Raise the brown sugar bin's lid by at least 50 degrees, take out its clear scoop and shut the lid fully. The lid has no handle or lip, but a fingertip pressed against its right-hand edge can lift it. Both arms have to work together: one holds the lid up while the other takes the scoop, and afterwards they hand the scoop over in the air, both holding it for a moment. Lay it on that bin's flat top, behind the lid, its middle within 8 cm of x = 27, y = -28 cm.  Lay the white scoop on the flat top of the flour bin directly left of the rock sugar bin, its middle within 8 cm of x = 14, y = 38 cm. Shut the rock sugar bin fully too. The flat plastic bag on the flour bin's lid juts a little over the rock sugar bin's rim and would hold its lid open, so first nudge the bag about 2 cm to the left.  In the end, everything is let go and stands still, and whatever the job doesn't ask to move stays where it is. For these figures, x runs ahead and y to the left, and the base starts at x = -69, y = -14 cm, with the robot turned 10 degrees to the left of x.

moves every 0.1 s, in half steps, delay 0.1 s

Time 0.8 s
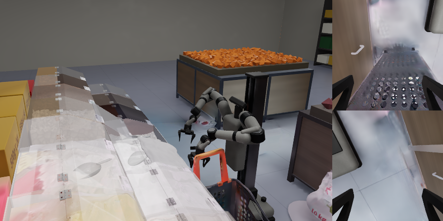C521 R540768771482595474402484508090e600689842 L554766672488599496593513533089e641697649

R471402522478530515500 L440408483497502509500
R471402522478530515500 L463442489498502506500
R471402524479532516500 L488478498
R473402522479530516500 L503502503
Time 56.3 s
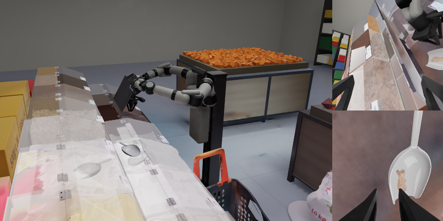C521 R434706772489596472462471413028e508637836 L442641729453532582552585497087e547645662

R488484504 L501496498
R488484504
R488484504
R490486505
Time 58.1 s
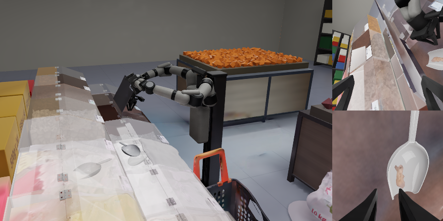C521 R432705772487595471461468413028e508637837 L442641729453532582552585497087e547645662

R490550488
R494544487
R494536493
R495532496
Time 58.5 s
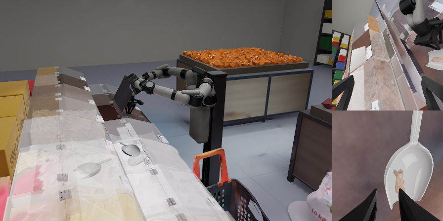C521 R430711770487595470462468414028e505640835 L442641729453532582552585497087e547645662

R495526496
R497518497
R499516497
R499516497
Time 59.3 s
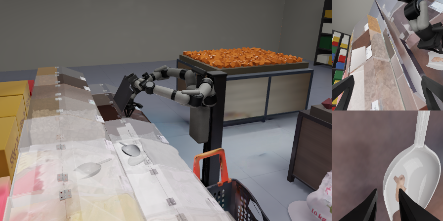C521 R429717768487595470462467414028e502643834 L442641729453532582552585497087e547645662

R501512503503500499473
R501508503503500499473
R501508503503500499487
R502508501
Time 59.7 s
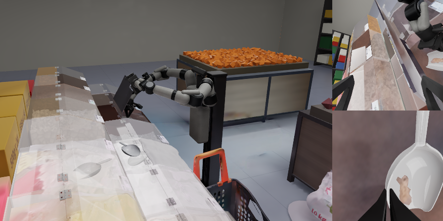C521 R429717768487595470462467414004e502643833 L442641729453532582552585497087e547645662

R502508501
R502508501
R504508501
R504506501
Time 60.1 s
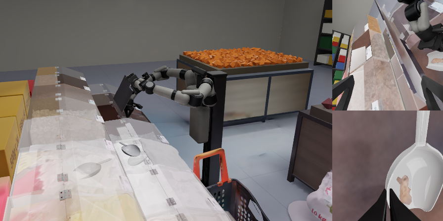C521 R429718768487595470462467414004e502643834 L442641729453532582552585497087e547645662

R504506501
R504506501
R504504501
R504504501
R504504501
R504504501
R504504501
R503504503
R503504503
R504504501
R501504503
R501502503
R506486502
R509470504
R522448508
R528430511
R542420520497504503497
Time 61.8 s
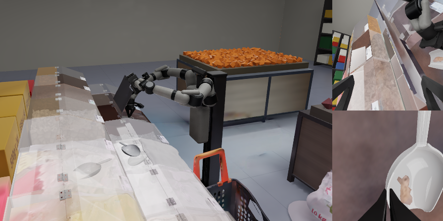C521 R433716769489595472461470413004e505641835 L442641729453532582552585497087e547645663

R558424528497508503497
R581444541497512501497
R586456549497516501497
R589462548496516500497
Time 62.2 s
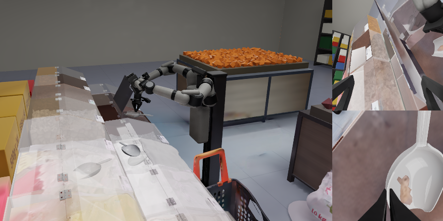C521 R447707775489596473457471414004e518634842 L442641729453532582552585497087e547645662

R587462546495516502497
R591466543496518505497
R593470542496518505497
R591474541498518506497
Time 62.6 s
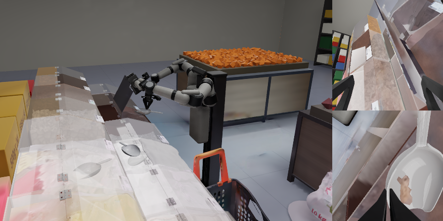C521 R468705783488595473448470420004e541631849 L442641729453532582552585497087e547645662

R588476544500518506497
R593478543500518504497 L522514510493502506500
R593480543499518504497 L545528521489504511500
R552482526498512506497 L559544524484506513500
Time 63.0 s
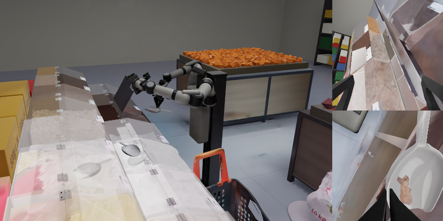C521 R488704791485596475439471426004e567636851 L445642731453533582550586494087e549644662

R511484511500506506497e543534499 L559546520484506515500
R492484504e508526507 L561556521483508517500
R493484502 L562564523483510517500
R491482501 L558576522481510516500
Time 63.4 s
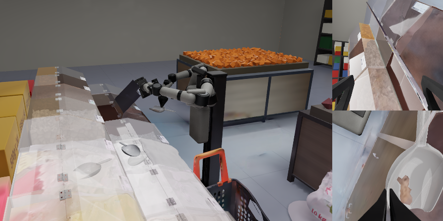C521 R493704793484595475437470428004e578642850 L457652737454537581539590481087e557643659

R493486502 L554582520481510516500
R496488499 L547586518483510517500
R498492499e502524507 L541588515483510517500
R497494501e504528508 L532590512483510517500
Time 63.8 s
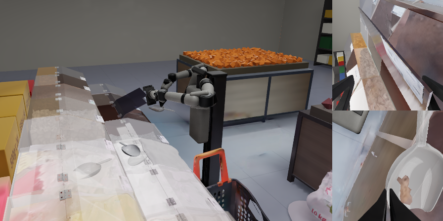C521 R492703793482595475437469428004e578643850 L468669742455543579525590465087e562645657

L526590512483510517500
R499496497 L516584508485510516500
L511578506486510514500
L504566506489508511500
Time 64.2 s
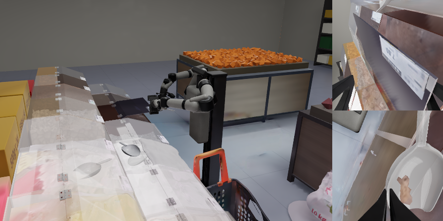C521 R492702793482595475438469428004e579646851 L472687743456548576512587452087e562651656

Re502522505 L502558507493508508500
Re502522505 L498546506495506507500
R497496501 L496538505498506506500
R497494501 L499530502499504504500
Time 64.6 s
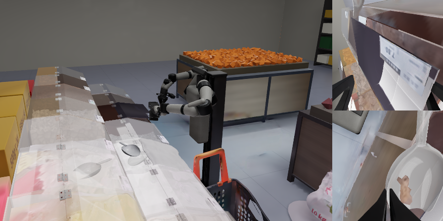C521 R492703793482595475438469428004e579648852 L472699743456550575505584446087e560656656

L501526498499504504500
L506514489
L510506485
L511500481
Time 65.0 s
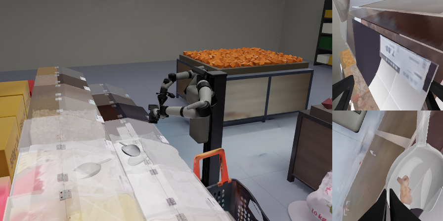C521 R492702793481595475438469428004e579648852 L472703742456550575502584445087e560658655

Re501512503 L511500476
Re501512503 L511500476
R497496501 L512500473
R498496499 L508500479
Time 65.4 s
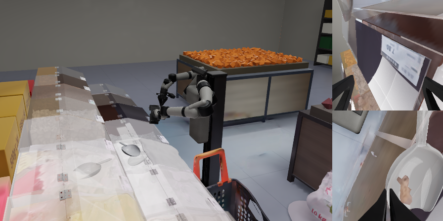C521 R493703793482595475437469428004e579650852 L474703739457549576501584446087e562657655

L503504486
L499504491
L501504492
L499504491
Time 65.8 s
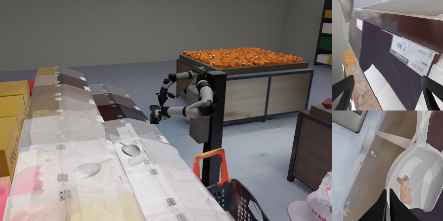C521 R492703793482595475438469428004e578650852 L475702738457548576501585447087e563656655

L499504491
L499504491
L499504491
L498504493
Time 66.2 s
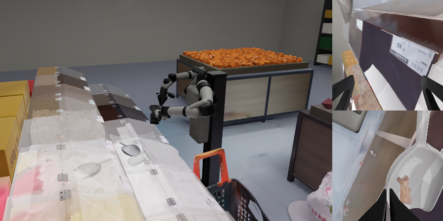C521 R492702793481595475438469428004e578649852 L475702738458549576501585447087e564656655

L498502493
L498502493
L498502493
L498502495
L498502495
L498502495
L498502495
L498502495
L498502495
L498502495
L498502495
L500502496
L498502495
R467470498498502499497 L501474485
R432440494500506500497 L505448474
R407430487502508505497 L503440480509486486500
R412448472499504502497 L502440505524478477500
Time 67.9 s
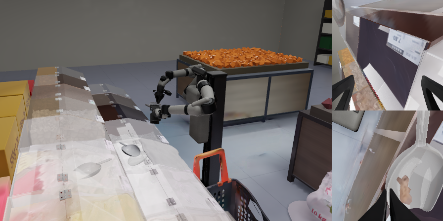C521 R483695793481595475434469431004e570643853 L475699732456551574505583445087e567652655

R420474463500502500497 L502456518528472472491
R416484462500504500497 L501468520529470468491
R423494456500502500497 L502472522530470466489
R423498456499502502497 L500472523529472468500
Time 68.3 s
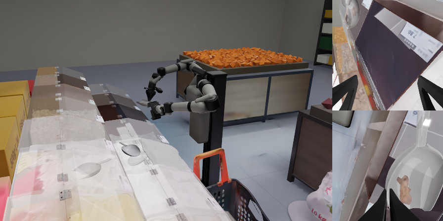C521 R467690788481595477432470434004e552631850 L474692731450549571533587464077e571648655

R425498455499502502497 L500472523529472468492
R425498455498502499497 L500472522529470468495
R423498454497502501497 L502472522530470466492e507470511
R423500456499504502497 L502474522530470466495e501468513
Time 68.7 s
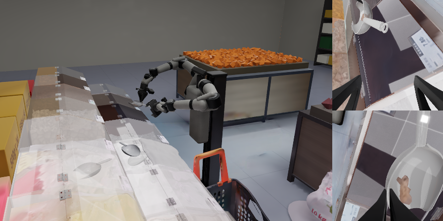C521 R452690780480595477430470435004e536626843 L473689731444548568559580491067e574645656

R456502469 L498468523528470470492
R485498482 L497466525528470470495
R500498494 L500468528528472470492
R497496497 L496468526528472470495
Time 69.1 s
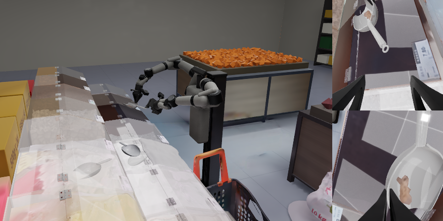C521 R444690776480596479429470436004e527624839 L472686731440551562575562521057e575640658

R497496497 L498468529528470470491e485470516
R498496495 L498470527528470470494e483468517
R499496497 L497472525526470471492
R499494497 L496474522527470469495
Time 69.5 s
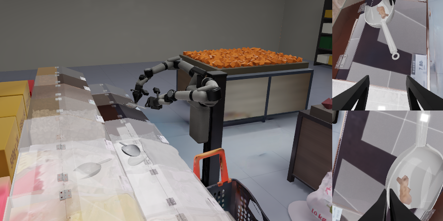C521 R444691776479595478429470436004e527625839 L471682732438553558578538549047e573636660

R499494497 L496476526527470469492
R499496497 L494476528527470469495
L487494546516484480500e451486518
L479508562505496493500e435494518
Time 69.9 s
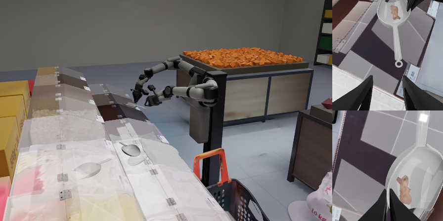C521 R444690775479595478429469436004e527625839 L468678733437556553570511571038e569634662

L490512554
L503504537
L508502518
L507500515
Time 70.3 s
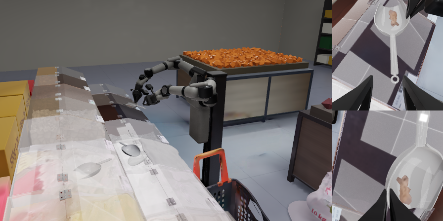C521 R444690776479595478429469436004e527625839 L465679739437557553570510571038e562634664

L507500515
L507500515
L506500513
L505498510
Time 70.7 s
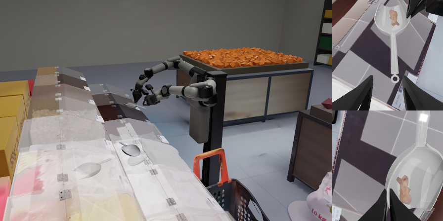C521 R444690776479595478429469436004e527625839 L465679739437557553569510572038e562634664

L503498508
hold
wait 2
L488516515
L477536528500498500500
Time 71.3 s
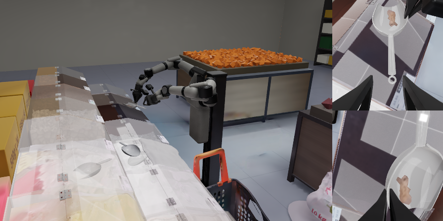C521 R444690776479595478429469436004e527625839 L466680740437557553569510571038e561634664

L481530523
L484526520
L478522517499498502500
L477528517e466502517
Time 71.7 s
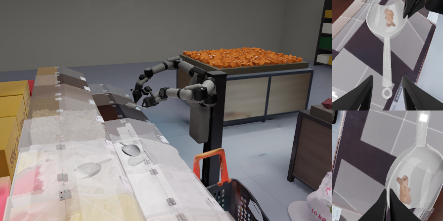C521 R444690775479595478429469436004e527625839 L462685745437557553569509572038e554637665

L489516513e482492514
L487504506499498502500
L484500509
L484508509
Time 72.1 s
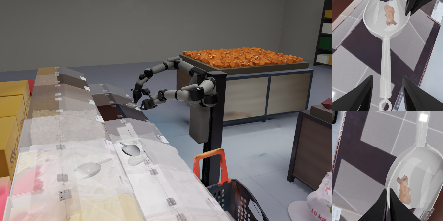C521 R444690775479595478429469436004e527625839 L460689748437557552568509573038e549638667

L489508507
L490506505e491486514
L490506503e492482514
L490500503
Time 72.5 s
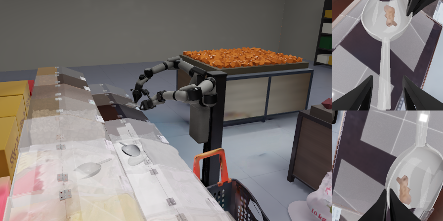C521 R444690775479595478429469436004e527625839 L458692749436557552568508573038e546638669

L491498507
L489500507
L492500503
L496498500500500500461e499486508
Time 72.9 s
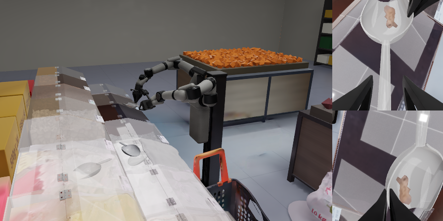C521 R444690775479595478429469436004e527625839 L457692751436557552568509573038e545637670

L496498499500500500461e502486507
L497496497498500499476
L497494501500502500488
L499494502500502500488
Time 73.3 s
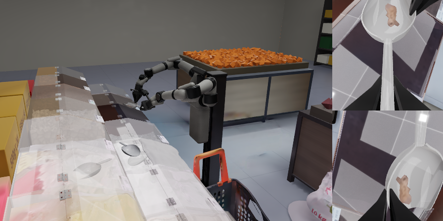C521 R444690775479595477429469436004e526625839 L456693750436557552567509573013e545636671

L499496502500502500488
L499496502
L499496502
L499496502
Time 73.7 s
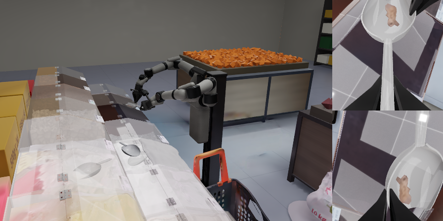C521 R444690775479595477429469436004e527625839 L456693750437557552568509573013e545636671

L499496502
L499496502
L499496502
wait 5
R500498500500500500522
R500498500500500500522
R500498500500500500518
L500500496
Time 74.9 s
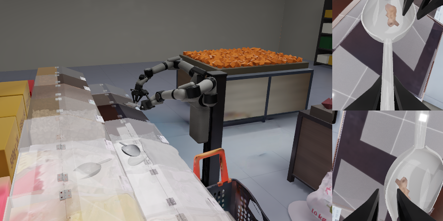C521 R444690776479595477429469437024e527625839 L456693751437557552568509573013e545636671

L501500496
L501500496
L500500496
R505482504
R508464507
R513450516
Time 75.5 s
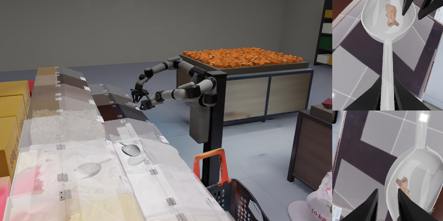C521 R444689776479595478429470436025e527624839 L456693751437557552568509573012e545636671

R515442523
R528460551 Le503482510
R538478574 Le504478512
R540486592 L466486489
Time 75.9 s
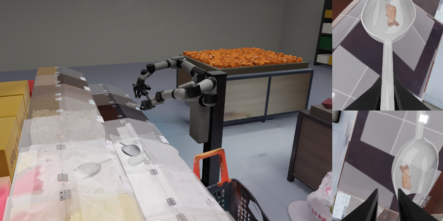C521 R449681782479595477430469436025e535625843 L456693750437557552568509573012e545635672

R542494599 L435476484
R541492595 L416470473
R541492595 L422478475
R526496561 L420482478
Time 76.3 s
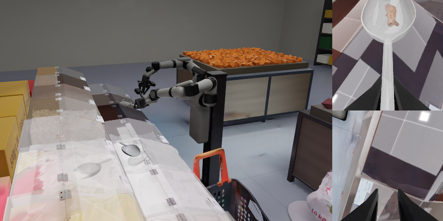C521 R457679799479595476430469436025e548629849 L443688746436557552567509573012e541634675

R509498527 L420484478500504500490
R500500504 L420492479500508500490
L420498479500510500490
L418506480501510498490
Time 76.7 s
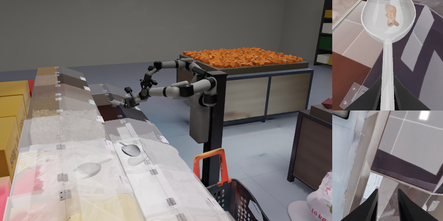C521 R459679805478595476429468437025e553631850 L426685740437557554570510571012e533637680

L419508482501512498490
L430516488500512500490
L441522493500512500490
L469524503502508501490
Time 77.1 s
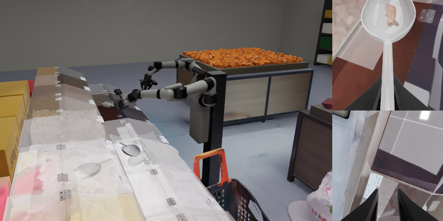C521 R459679805478595477429468437025e553631850 L411687734441557557574509567012e525642687

L490524509e488522504
L499522508
L499522504
L499512502
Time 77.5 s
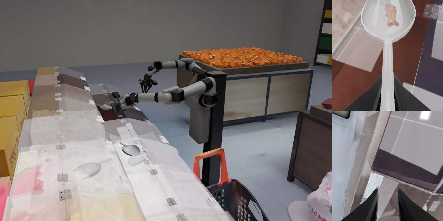C521 R459679805478595477429469437025e553631850 L408692734443556560576508565012e521647688

hold
L499496504
L499496504
L499496504
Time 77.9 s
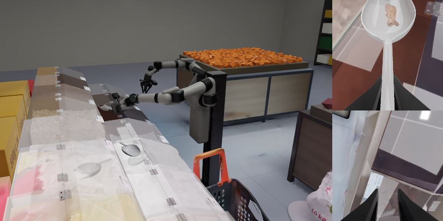C521 R459679805478595477429469437025e553631850 L408693734443556560575508565012e521648688

hold
hold
L500494500
L500496500
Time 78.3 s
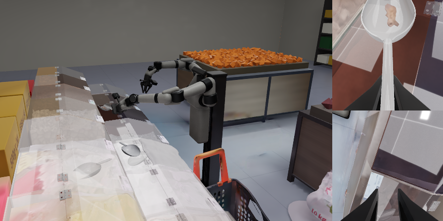C521 R459679805478595477429469437025e553631850 L408694735443556560576508565012e521648689

hold
hold
hold
L500498500500500500522
L500498500500500500522
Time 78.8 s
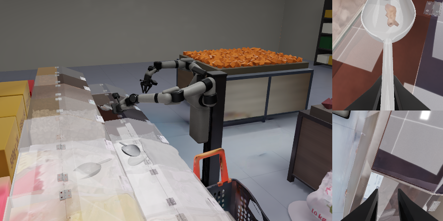C521 R459679805478595477429469437025e553631850 L408693735443556559576509565013e521647689

L500498500500500500519
hold
hold
hold
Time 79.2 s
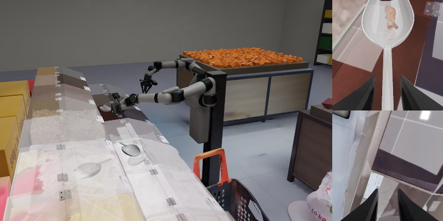C521 R459679805479595477429469437025e553631850 L408693735443556559576509565032e521647689

hold
L503480497
L505464493
L514448492
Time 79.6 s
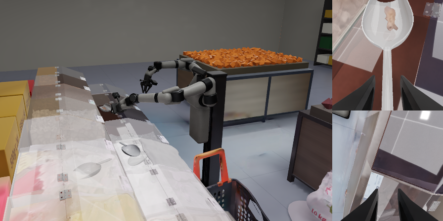C521 R459679805479595477429469437025e553631850 L408692735443556559576509565032e522646688

L519446484
L538450478
L557456479
L552468475
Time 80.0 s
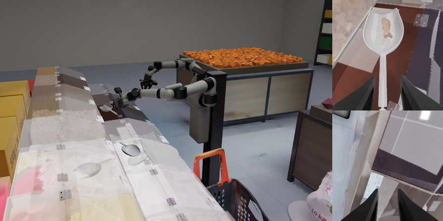C521 R459679805479595477429469437025e553631850 L414682735443556560577509564032e526641685

L551474466
L554474469
L555474474
L531482480
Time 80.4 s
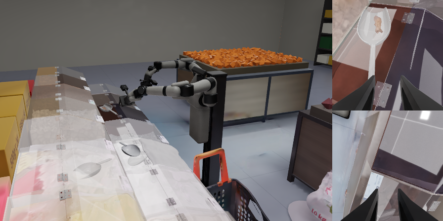C521 R459679805479595477429469437025e553631850 L425677731443556560577509564032e536636678

L525486484
L526490486
L528488487e526494482
L522488482e522496482
